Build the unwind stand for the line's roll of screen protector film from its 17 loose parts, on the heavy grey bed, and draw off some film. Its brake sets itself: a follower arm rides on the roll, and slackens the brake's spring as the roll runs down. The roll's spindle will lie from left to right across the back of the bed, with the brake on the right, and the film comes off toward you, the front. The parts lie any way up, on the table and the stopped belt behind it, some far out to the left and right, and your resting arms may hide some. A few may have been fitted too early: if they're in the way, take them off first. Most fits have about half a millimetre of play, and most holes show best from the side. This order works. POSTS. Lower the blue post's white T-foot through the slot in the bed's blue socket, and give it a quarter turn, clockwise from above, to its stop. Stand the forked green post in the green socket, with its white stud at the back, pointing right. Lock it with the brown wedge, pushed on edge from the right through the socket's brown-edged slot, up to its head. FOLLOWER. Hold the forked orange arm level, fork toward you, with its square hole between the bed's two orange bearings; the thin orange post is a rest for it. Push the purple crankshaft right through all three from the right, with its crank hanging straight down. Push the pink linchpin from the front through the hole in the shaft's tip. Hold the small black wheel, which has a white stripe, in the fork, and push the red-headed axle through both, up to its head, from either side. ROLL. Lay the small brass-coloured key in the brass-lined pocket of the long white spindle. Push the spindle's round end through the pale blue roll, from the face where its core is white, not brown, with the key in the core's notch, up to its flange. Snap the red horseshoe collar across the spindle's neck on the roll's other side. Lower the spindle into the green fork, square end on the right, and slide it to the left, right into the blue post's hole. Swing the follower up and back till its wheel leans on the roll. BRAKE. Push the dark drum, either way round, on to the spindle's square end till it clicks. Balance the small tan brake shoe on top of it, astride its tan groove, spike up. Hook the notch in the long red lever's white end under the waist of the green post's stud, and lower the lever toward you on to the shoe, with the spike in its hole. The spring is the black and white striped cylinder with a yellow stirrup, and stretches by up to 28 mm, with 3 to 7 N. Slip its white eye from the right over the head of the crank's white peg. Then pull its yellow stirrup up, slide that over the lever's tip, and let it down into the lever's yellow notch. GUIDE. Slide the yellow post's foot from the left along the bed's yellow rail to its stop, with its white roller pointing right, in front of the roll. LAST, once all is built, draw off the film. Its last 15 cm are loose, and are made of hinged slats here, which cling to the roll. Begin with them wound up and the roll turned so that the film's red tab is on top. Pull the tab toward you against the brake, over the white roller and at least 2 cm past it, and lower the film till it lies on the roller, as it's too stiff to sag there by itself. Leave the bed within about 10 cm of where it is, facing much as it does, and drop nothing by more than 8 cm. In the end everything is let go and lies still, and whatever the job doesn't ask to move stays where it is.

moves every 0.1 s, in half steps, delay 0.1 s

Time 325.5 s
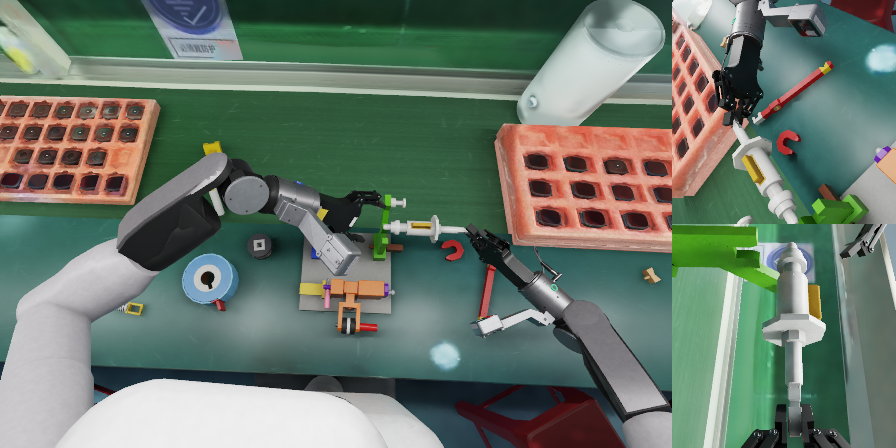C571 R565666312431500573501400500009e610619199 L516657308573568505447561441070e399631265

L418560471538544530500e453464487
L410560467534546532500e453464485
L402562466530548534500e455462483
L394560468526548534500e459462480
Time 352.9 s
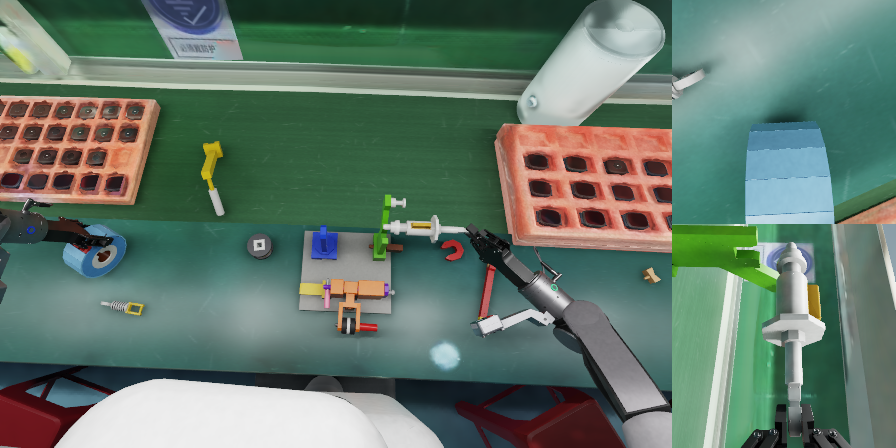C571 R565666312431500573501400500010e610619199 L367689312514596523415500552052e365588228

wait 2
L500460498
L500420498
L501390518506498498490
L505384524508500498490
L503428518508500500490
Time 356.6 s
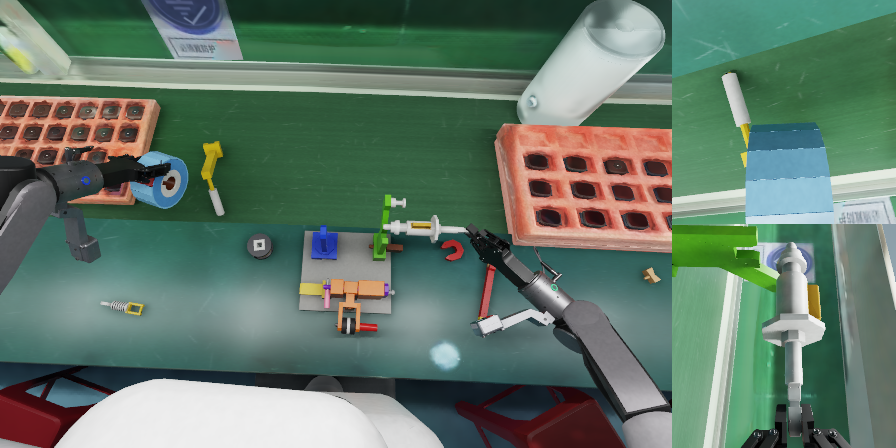C571 R565666312431500573501400500010e610619199 L409661344528574561407506536052e368609229

L612450533510506495490e513506555
L610448525508508498490e514498557
L605448518508510500490e514492557
L599450512508510504490e513486555
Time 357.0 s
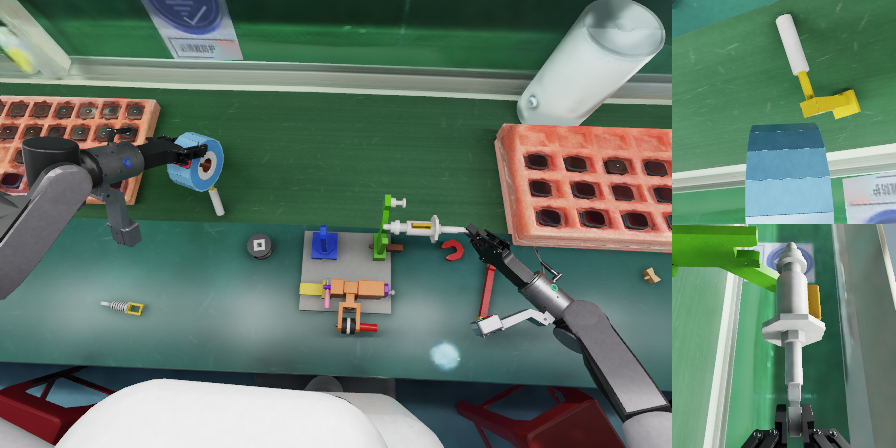C571 R565666312431500573501400500010e610619199 L430652349532570563408507539052e370610239

L590454505506508508490e513480555
L582454499507508510490e513474553
L570458496507510512490e513470547
L558464492505508512490e513466541
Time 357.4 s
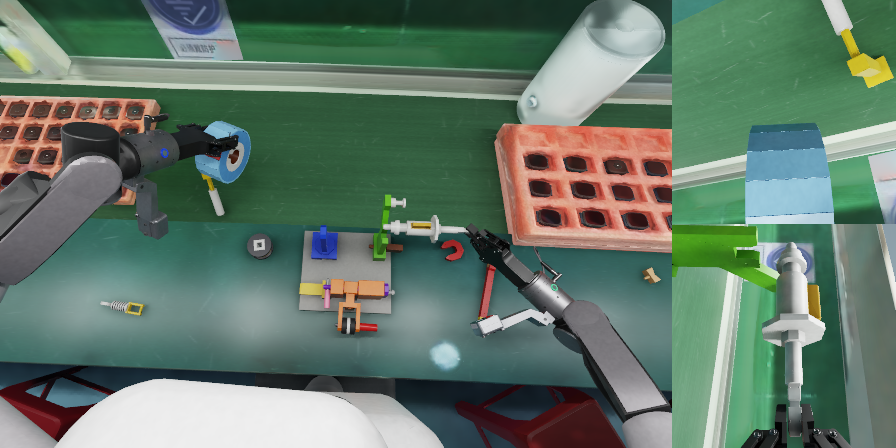C571 R565666312431500573501400500010e610619199 L446645350531570564410500543052e373606249

L546468491505506514490e512464537
L537472490505506516490e512464533
L527476490505504516490e510466527
L521480491505504514490e509468523
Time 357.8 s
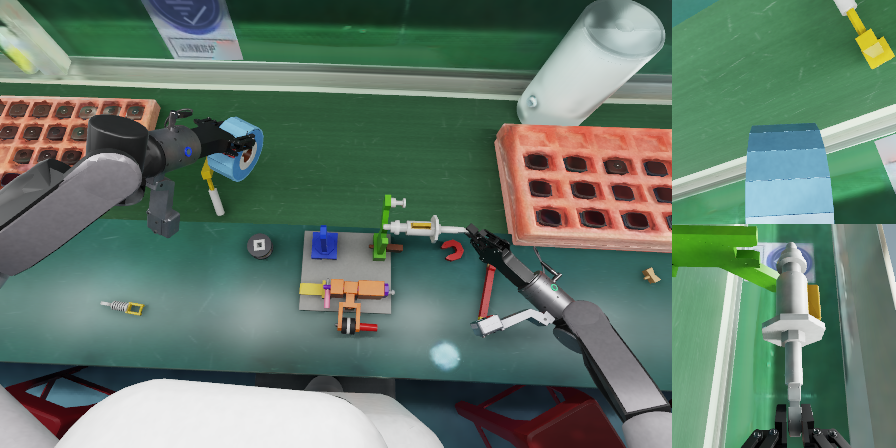C571 R565666312431500573501400500010e610619199 L454640347526572565412491546052e375599256

L514482493505504512490e507472518
L510486495503502510490e507476514
L506490498502500508490e505482512
L504494498e502490506
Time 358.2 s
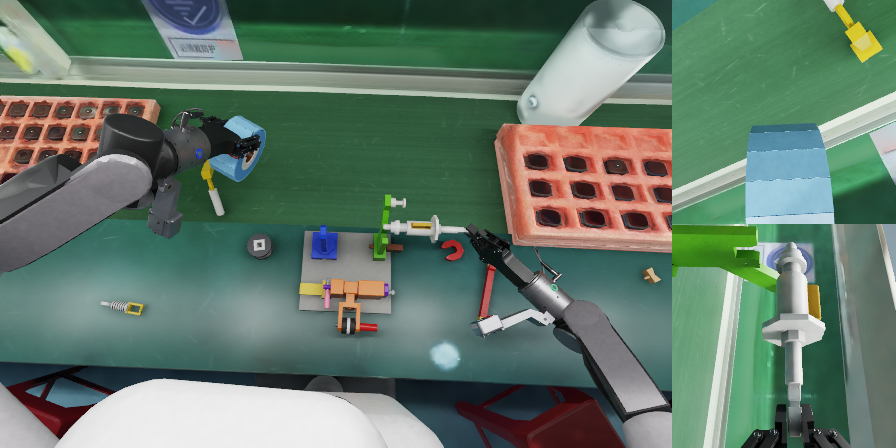C571 R565666312431500573501400500010e610619199 L457637346522572565414483547052e377595260

Le500496502
hold
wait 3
L510500501500500498490e504498506
L538504500496502492490e515498521
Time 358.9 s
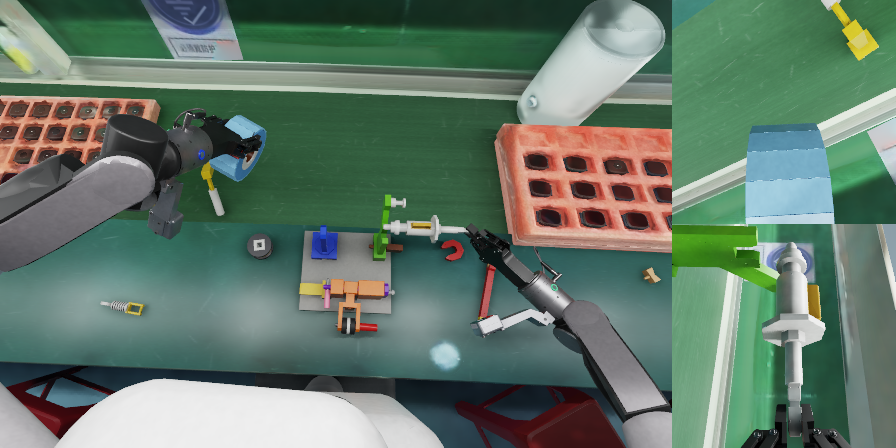C571 R565666312431500573501400500010e610619199 L457636346521572566414482547052e378593261

L576510495489502485490e531494542
L608516491483500481490e548490559
L629522484479498479490e565482572
L641528475475494481490e579474577
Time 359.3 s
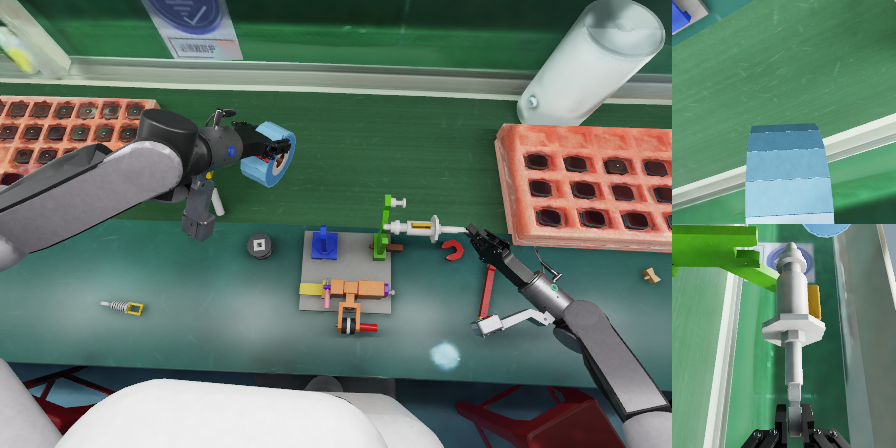C571 R565666312431500573501400500010e610619199 L474639344529575559412497548052e384592269

L638534464471490486490e593466576
L630540456470486494490e607460572
L611548451470482502490e614454561
L591552448473478510490e619450551
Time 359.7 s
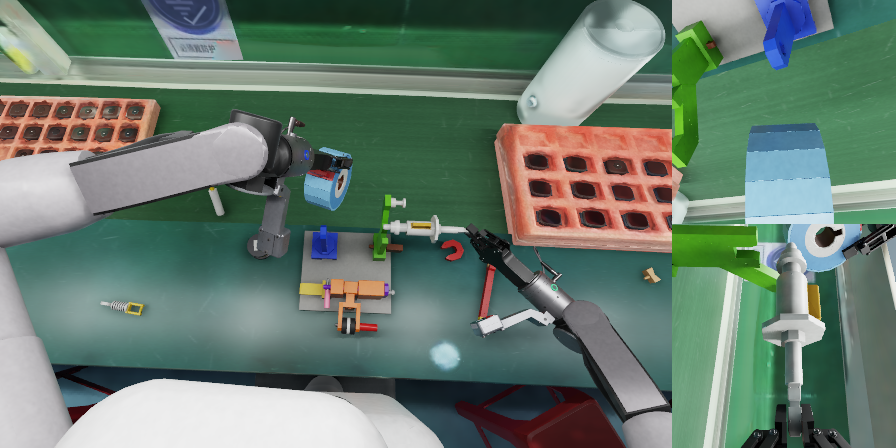C571 R565666312431500573501400500010e610619199 L500647335531584544408515537052e403585283

L567550448477474517490e618450537
L545546451481474521490e614452523
L527540456485476523490e601458512
L512530467491478521490e584466503
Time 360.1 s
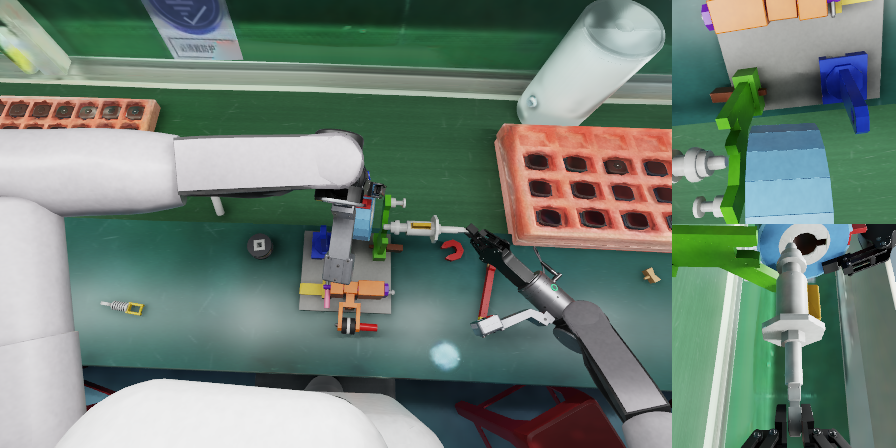C571 R565666312431500573501400500010e610619199 L512657324514593533402509516052e425576290

L505520478495482516490e564474498
L501512490499488510490e540484498
L500504500500496506490e518494499
hold
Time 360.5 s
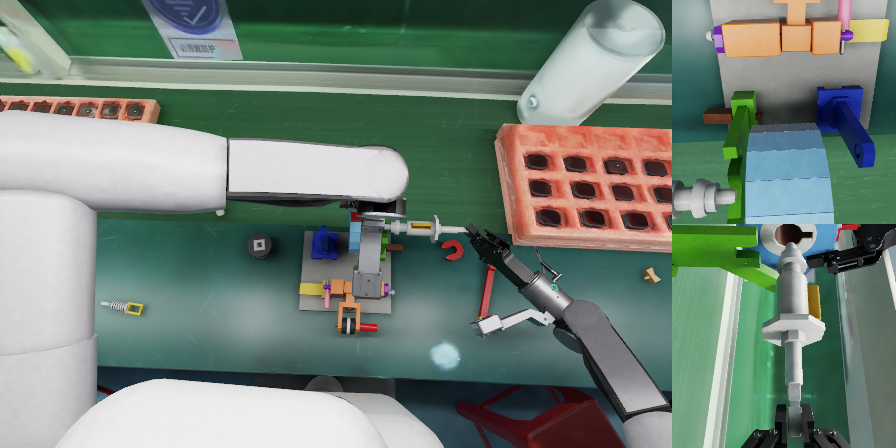C571 R565666312431500573501400500010e610619199 L513661319501595531400500505052e436571290

hold
hold
hold
L502500496494500498490
L504498494490500497490
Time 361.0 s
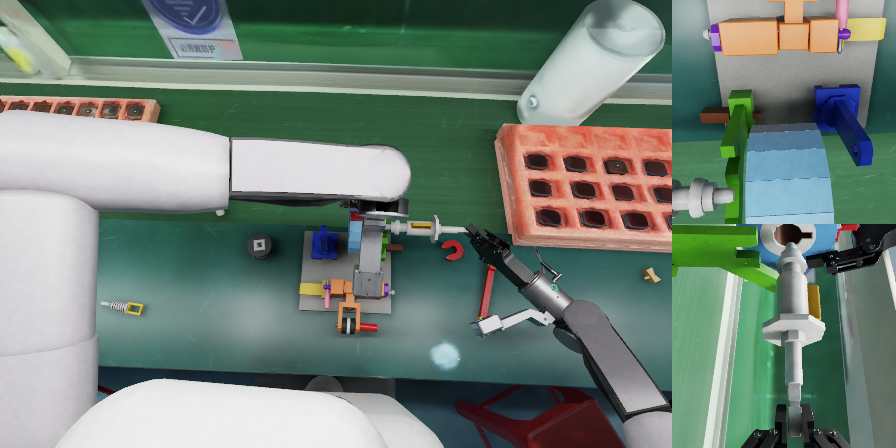C571 R565666312431500573501400500010e610619199 L513661320500595530400499505052e437571290

L502498498494500496490e502484496
Le504482496
L496498504
hold
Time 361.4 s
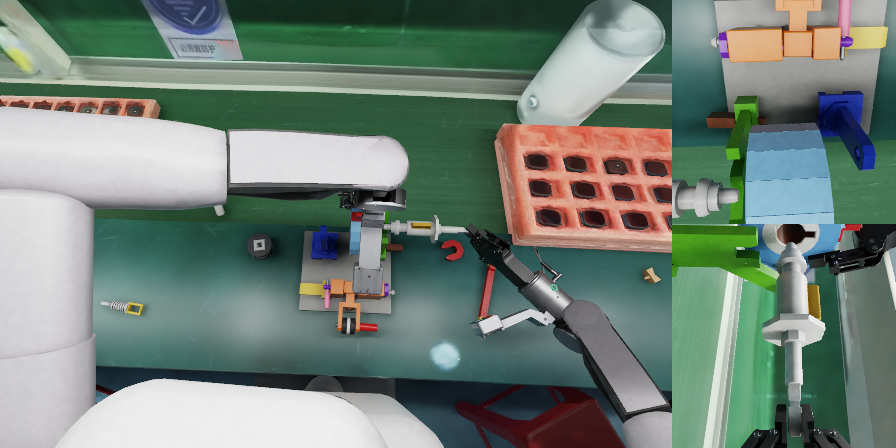C571 R565666312431500573501400500010e610619199 L514660319502596527400501505052e437569290

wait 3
R496500500
R494498500500500498491
R492498502
R492498500
R492500500
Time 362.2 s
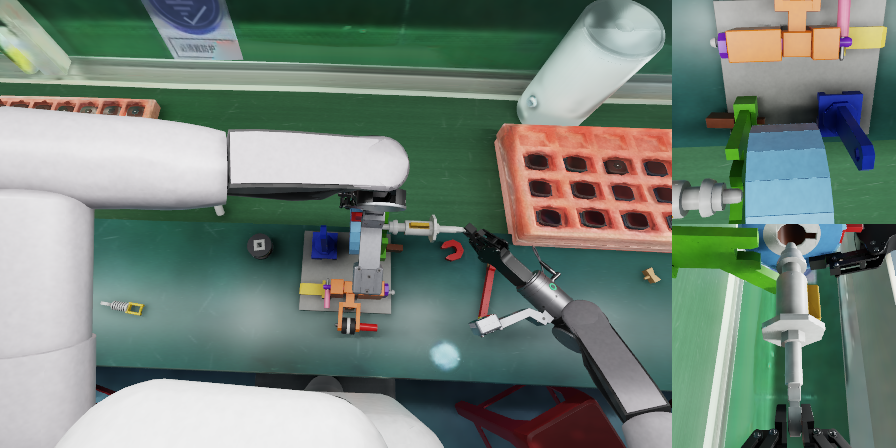C571 R564666312431500573500400500010e610618199 L513661319502596527400501505052e437569290

R490500501
R490500501
R492498500
R492498500
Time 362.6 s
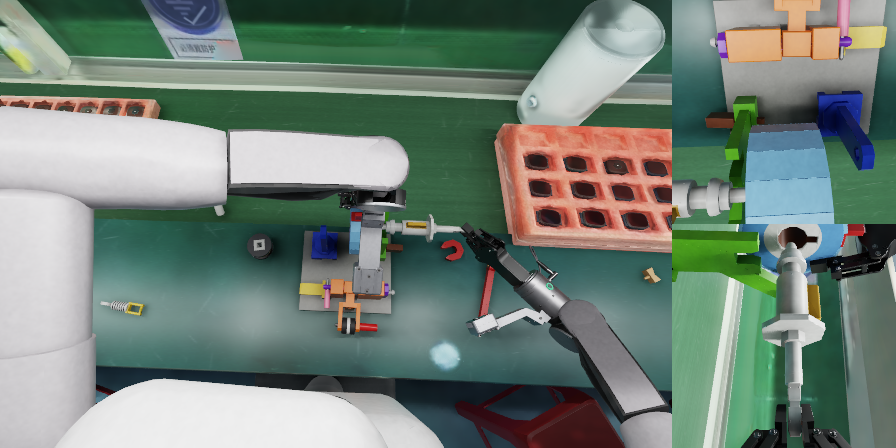C571 R563666312431501573499400500010e610619199 L513661319502596527400501505052e437569290

R492500500
R490500499
R490500499
R492500500
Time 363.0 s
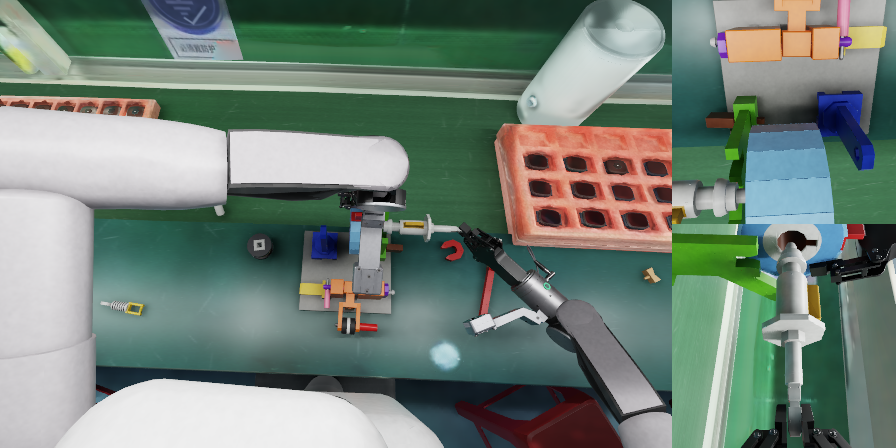C571 R561666312431500573499400500010e610619199 L513661319502596527400501505052e437569290

R492500500
R490500501
R490498501
R490500499
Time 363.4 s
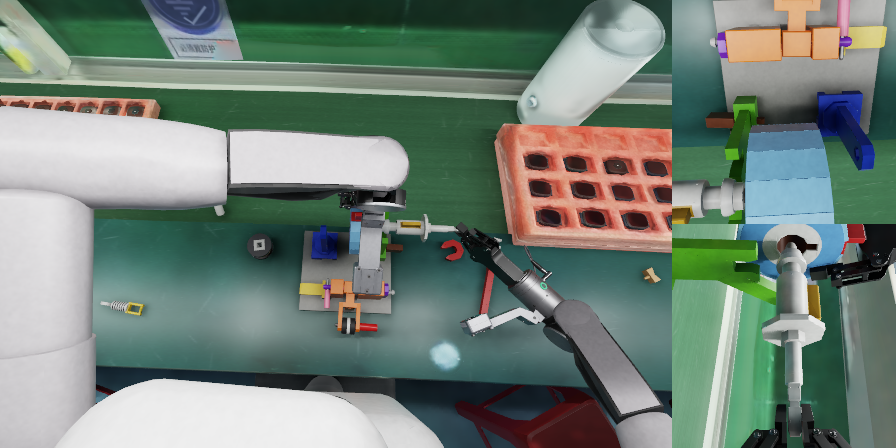C571 R560666312431501573499400500010e609619199 L513661319502596527400501505052e437569290

R492498500
R492500500
R490500501
R490500501
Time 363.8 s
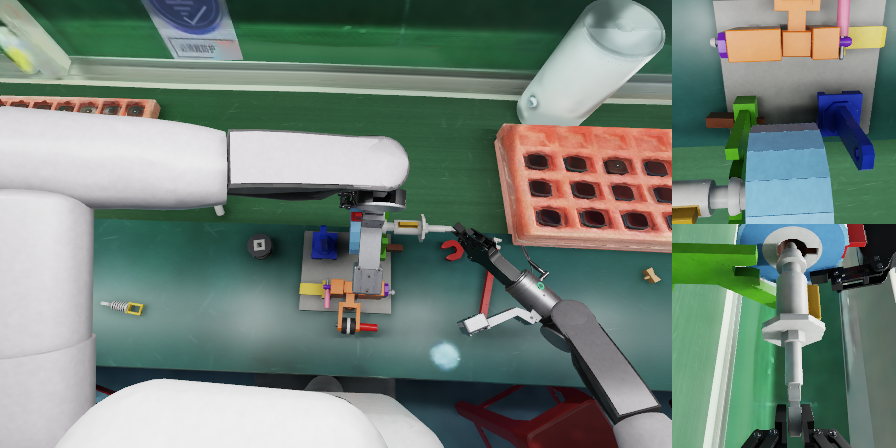C571 R559666312431501573499400500010e609620199 L513661319502596527400501505052e437569290

R490498501
R490498501
R490498499
R490500499
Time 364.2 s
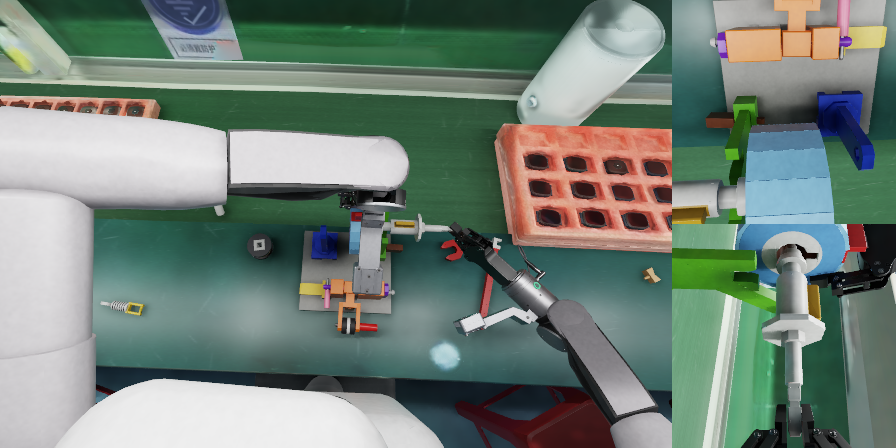C571 R557666312431501573499400500010e609620198 L513661319502596527400501505052e437569290

R490502499
R492502498
R492500500
R492498500
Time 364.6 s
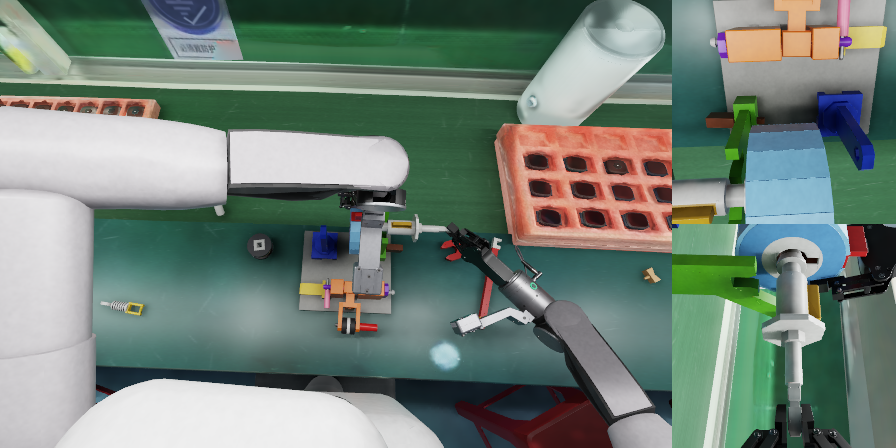C571 R556666312431501573500400500010e609621198 L513661319502596527400501505052e437569290

R490498501
R490500501
R490500501
R490500501
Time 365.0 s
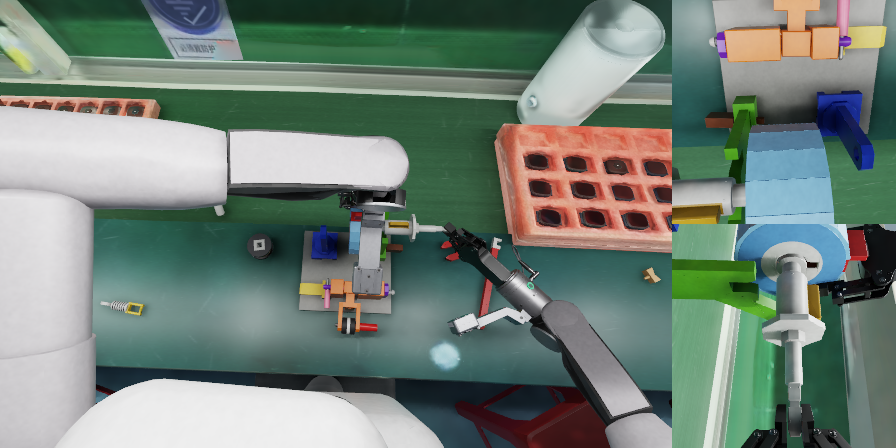C571 R554666312431501573500400500010e608621198 L513661319502596527400501505052e437569290

R492498500
R494498500
R494500500
hold
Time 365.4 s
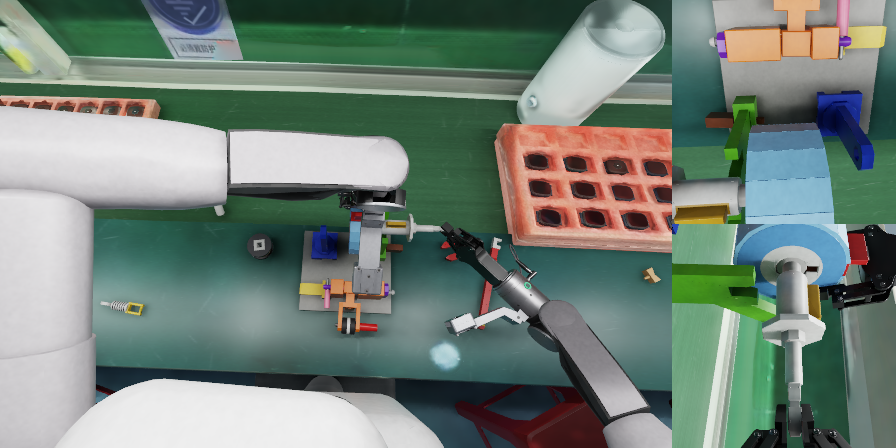C571 R553666312431501573500400500010e608621198 L513661319502596527400501505052e437569290

hold
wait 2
R496500500
R494502500
R492502500 Le512478493
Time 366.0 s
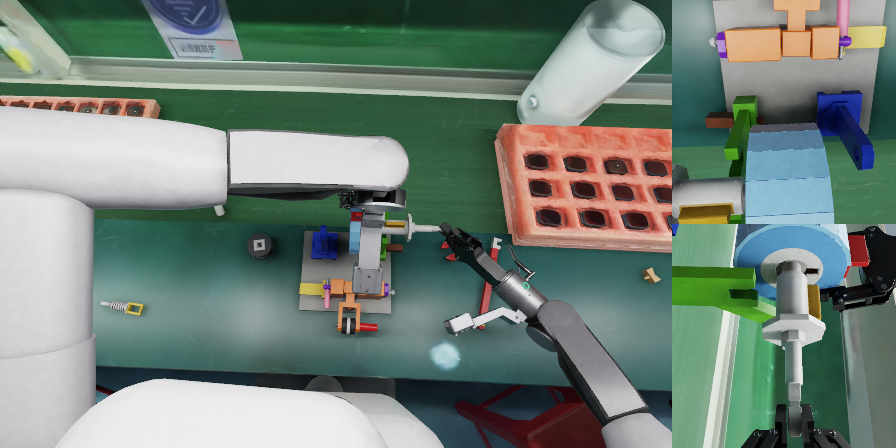C571 R552666312431500573500400500010e608622198 L513661319502596527400501505052e437569290

R492502500 Le513474491
R492500502 L496498504
R492500500
R492500500
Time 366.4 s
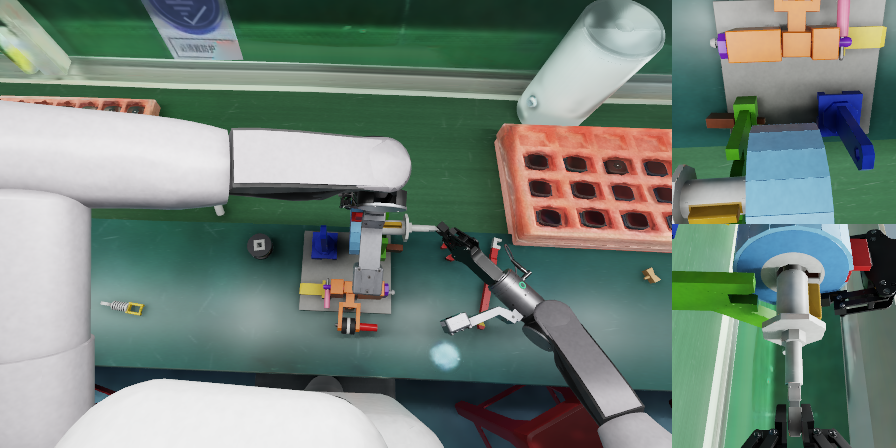C571 R551666313431500573500400500010e608623198 L514660319502596527400501505052e438566289

R492502498 Le512480493
R492502498 Le511478491
R492500500
R490500501 L502500500
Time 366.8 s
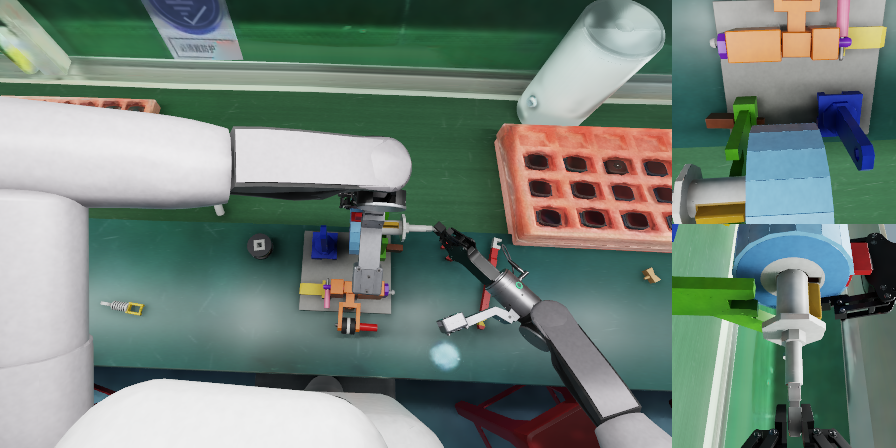C571 R549666313431500573500400500010e607623198 L513661319502596527400501505052e439564288

R490500501
R490500499
R494500500
R494500500
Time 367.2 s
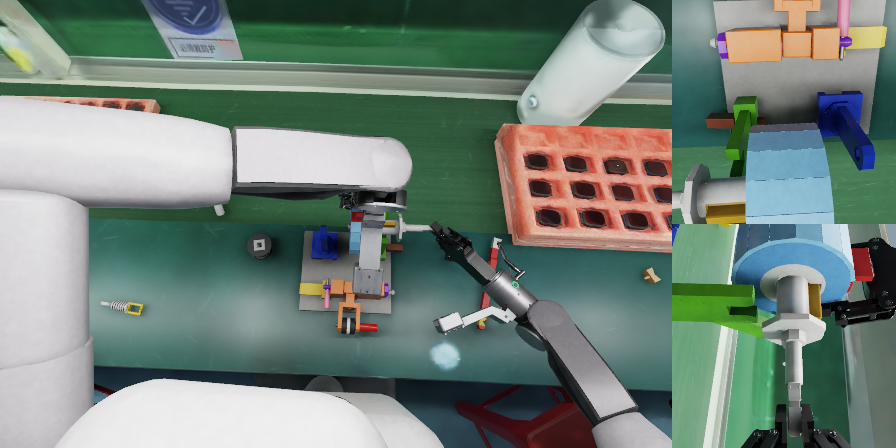C571 R548666313431500573500400500010e607624198 L514661319502596527400501505052e439564288

R492500500
R492500498 Le508488496
R494500498 Le508488496
R494500500
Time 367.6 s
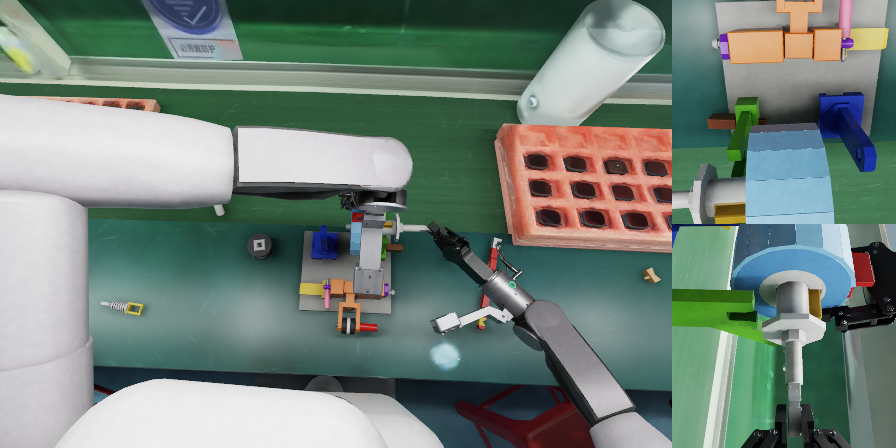C571 R546666313431500573500400500010e607624198 L514661319502596527400501505052e440563288

R492502500
R490502499
R490500499
R492500500
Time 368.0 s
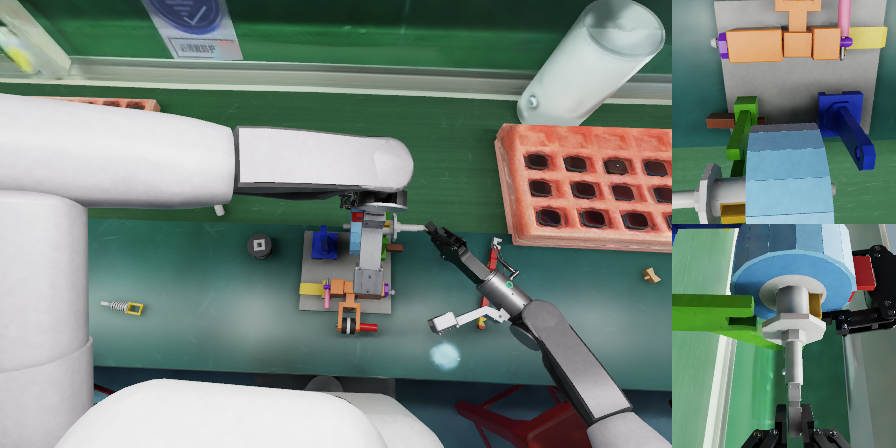C571 R545666313431500573500400500010e606625198 L514661319502596527400501505052e440563287

R494500500
R492500500
R490500499
R490500499
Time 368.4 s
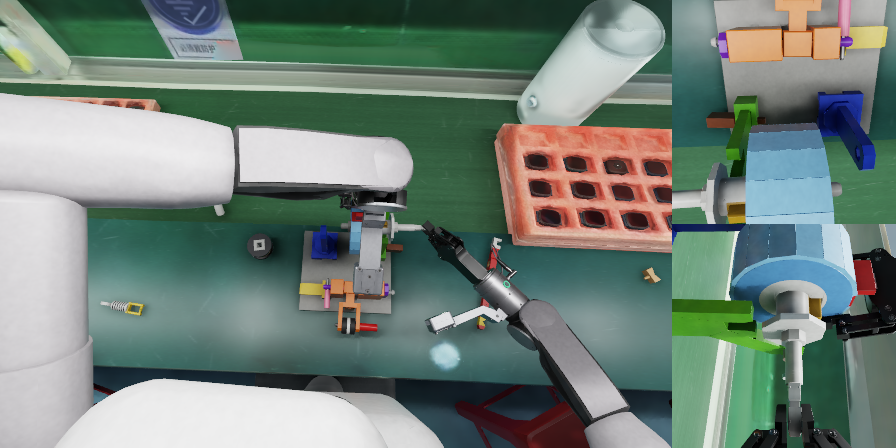C571 R544666313431500573500400500010e606625198 L514661319502596527400501505052e440562287

R494500498
R494500500
R492502500
R490500499
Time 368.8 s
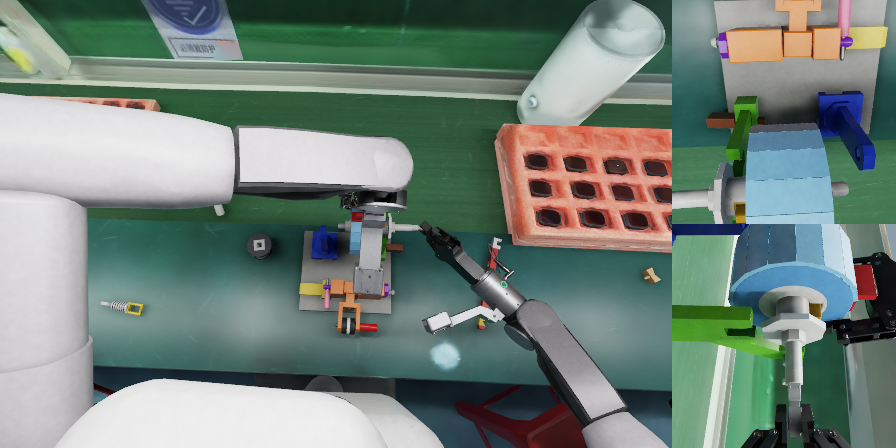C571 R542666313431500573500400500010e606626197 L514661319502596527400501505052e440562287

R490500499
R494500498
R494502500
R492500500
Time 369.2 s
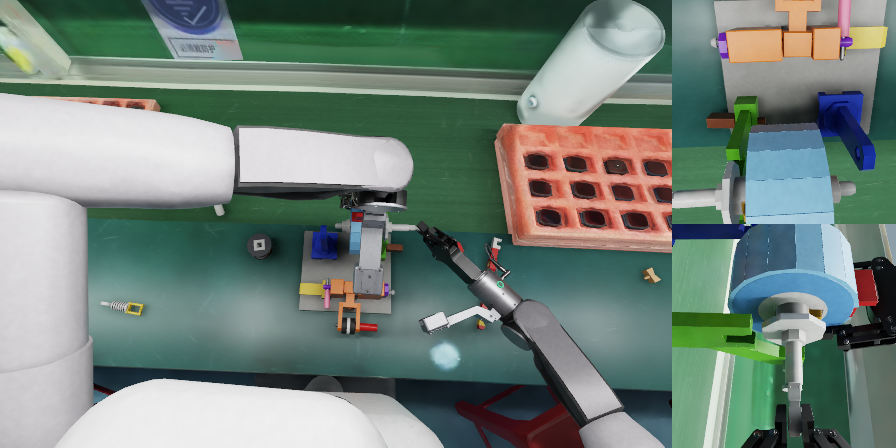C571 R541666313431500573500400500010e605626197 L514661319502596527400501505052e440562287

R490500501
R490500499
R494500498
R494500500
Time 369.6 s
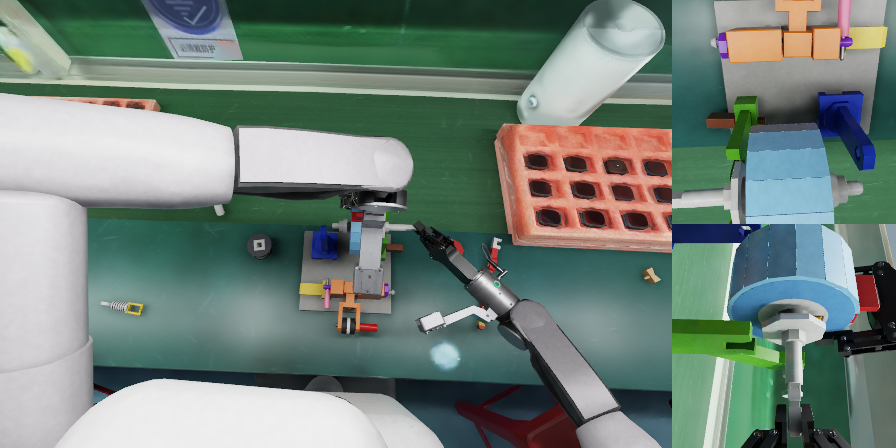C571 R539666313431500573500400500010e605627197 L514661319502596527400501505052e440562287

R492500500
R490500499
R492500498
R494500500
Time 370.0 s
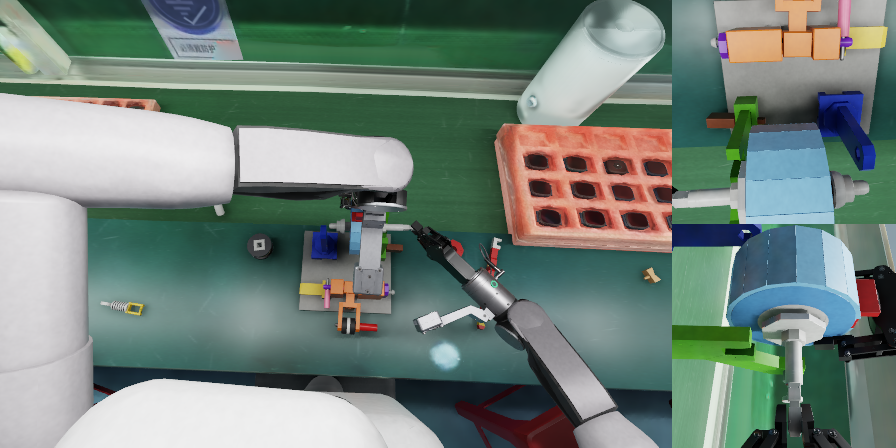C571 R538666313431500573500400500010e604627197 L514661319502596527400501505052e440562287

R494500500
R494500500
R494500500
R494500500 L502500500
